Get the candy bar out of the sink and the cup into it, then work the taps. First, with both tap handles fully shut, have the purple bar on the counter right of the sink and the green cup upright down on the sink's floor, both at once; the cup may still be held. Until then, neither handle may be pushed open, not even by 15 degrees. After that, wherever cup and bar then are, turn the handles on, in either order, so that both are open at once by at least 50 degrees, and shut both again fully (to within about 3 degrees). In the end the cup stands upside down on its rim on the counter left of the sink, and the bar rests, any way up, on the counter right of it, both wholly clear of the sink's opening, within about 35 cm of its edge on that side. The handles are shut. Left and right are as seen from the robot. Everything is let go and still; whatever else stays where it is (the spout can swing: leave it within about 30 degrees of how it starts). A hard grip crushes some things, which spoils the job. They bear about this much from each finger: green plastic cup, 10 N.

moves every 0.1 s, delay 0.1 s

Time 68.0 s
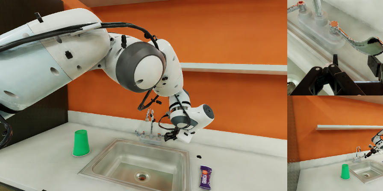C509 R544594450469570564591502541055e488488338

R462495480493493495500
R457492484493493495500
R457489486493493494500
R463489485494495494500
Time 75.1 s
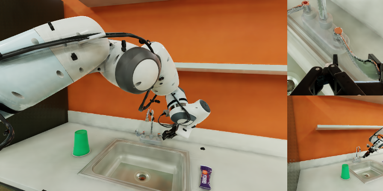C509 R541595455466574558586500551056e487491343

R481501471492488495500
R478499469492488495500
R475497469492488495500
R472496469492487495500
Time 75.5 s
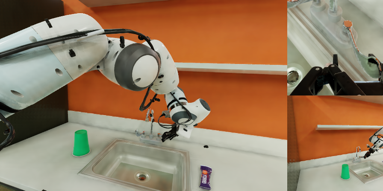C509 R539595451464577553582500557056e486489343

R471494470492487494500
R470493471492488494500
R471492474492489495500
R472491477493490495500
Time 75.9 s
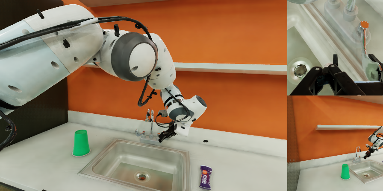C509 R533594447462580547577500563056e484484343

R478493479494492496500
R484495480495493497500
R488497481496494497500
R490499482496495497500
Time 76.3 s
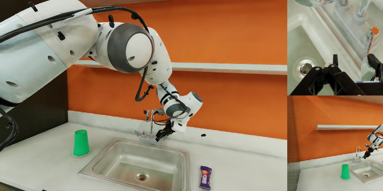C509 R529592446462582543575500566056e481480343

R491500482496495498500
R492500482496495498500
R492500484496496498500
R494500486497497499500
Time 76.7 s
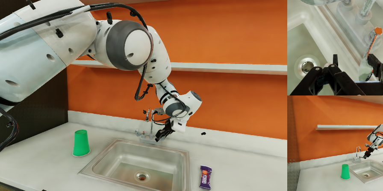C509 R528592444462583541573499569056e480478343

R495501490
R497501495
hold
R500501504
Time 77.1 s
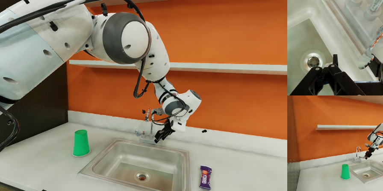C509 R527592441462584538572501570056e479476342

R501500505
R501500505
R501500505
R501500505
R501500505
R501500505
R501500505
R502500505
R502500504
R502501504
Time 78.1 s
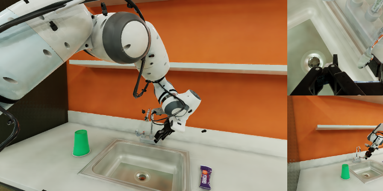C509 R527592441462584538571501570056e479476342

R503501503
R503502501
R503502500
R502502499
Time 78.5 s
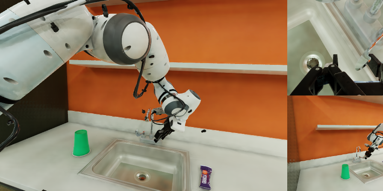C509 R527592442462584539571500570056e479477342

R502501499
hold
R502499499
hold
hold
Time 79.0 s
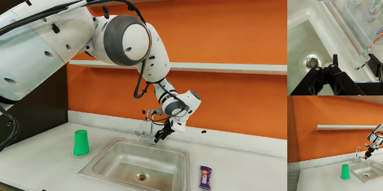C509 R527592442462584539571500570056e480477342

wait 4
R501499504500502500500
R504499510501503501500
R506498514501503501500
R508498519502504502500
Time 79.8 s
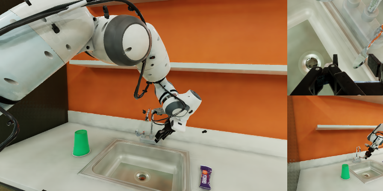C509 R528592442462584539572500569056e480478342

R509499521502505503500
R509499522503505503500
R513499518504507504500
R516498515505509505500
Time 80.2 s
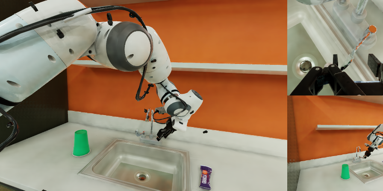C509 R531591446463583542575499566056e481480343

R520498512506511506500
R524497511507512506500
R526497512507512505500
R527498513507511505500
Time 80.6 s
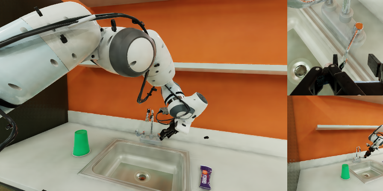C509 R537591448464579550581500558056e483484343

R526499515507511504500
R526499516507510504500
R524500519506510503500
R523500520506509503500
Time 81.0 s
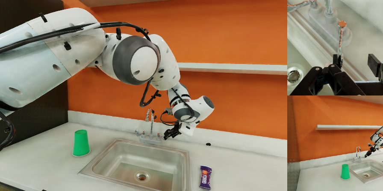C509 R543591450465575556585501552056e486487342

R518501521505508502500
R515501521504507502500
R512501521503505501500
R510501522503505501500
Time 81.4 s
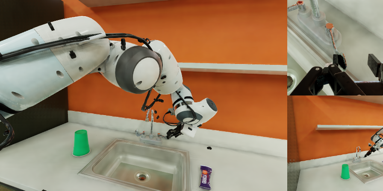C509 R548591453467572561588501547056e487492343

R509501522503504501500
R508501522502504501500
R506501519502503500500
R503501515
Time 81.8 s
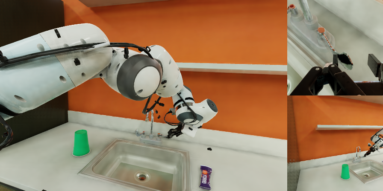C509 R550591456468571562589500545056e488495344

R501501511
R501501509
R501501508
R500501508
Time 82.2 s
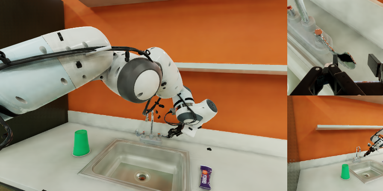C509 R551591457469571563589500545056e488497345

R500501508
R500500506
R501500504
R501500503
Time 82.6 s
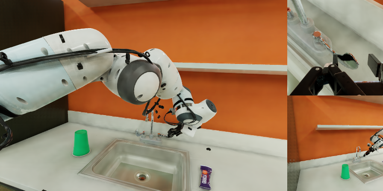C509 R550592459469571563590500544056e488498345

R501500503
R501500503
R501500503
R501500503
R501500503
R501500503
R501500503
R501500503
R505495496
R508490488
R515487477
R522484466
R521484454500499499500
R513485446499496497500
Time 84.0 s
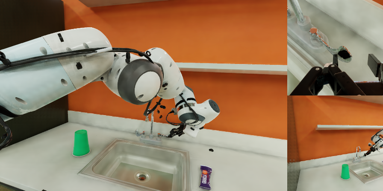C509 R555590455471571564591500542056e489497343

R495490441497491494500
R479493438495487492500
R468495436494485490500
R463496433493485489500
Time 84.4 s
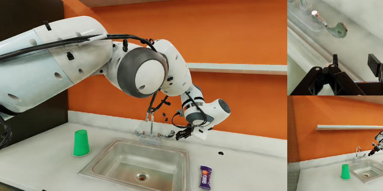C509 R559589444471572563589495546056e490491338

R463498430493486487500
R463499427493486486500
R460499426492485485500
R458498426492484485500
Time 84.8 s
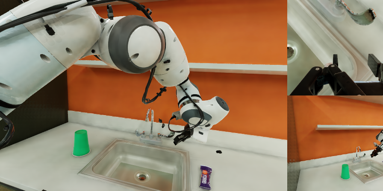C509 R553589432473577558582487556056e486479333

R450496430491481482500
R444495434490479479500
R430493446488474474500
R419490458487471470500
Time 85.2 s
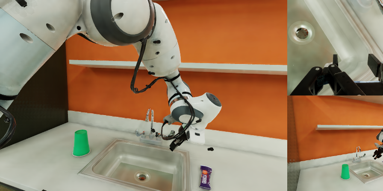C509 R544590420478584550570478568056e479467330

R411488469486469468500
R408486474485468466500
R410485474486467466500
R414485472486467466500
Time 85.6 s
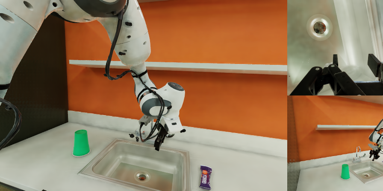C509 R519588420496594535534468588056e461454332

R421486471486470468500
R443488470490478477500
R452489473492482481500
R464490474494485484500
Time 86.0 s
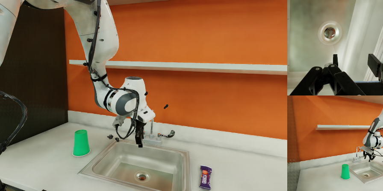C509 R500586420513595527504472596056e447447334

R469492485493484483500
R473494490494487487500
R470495503493484485500
R477496515493483484500
